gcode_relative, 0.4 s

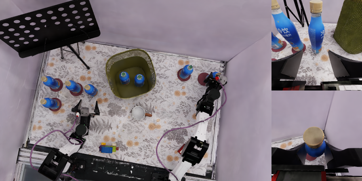R 656 -478 144, 94 -28 -19, -28 -96 2, 52. L 387 234 110, 99 8 -10, 8 -100 0, 87. Camera 300 -60 1547, 14 2 -99, 16 -99 0

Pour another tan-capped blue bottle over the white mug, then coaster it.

T1 G91 G1 X-0.3 Y0.5 Z-2.0 A0.3 B0.1 C0.2 S12.4
T2 G91 G1 X0.1 Y0.0 Z0.5 A0.0 B0.0 C0.0 S86.8
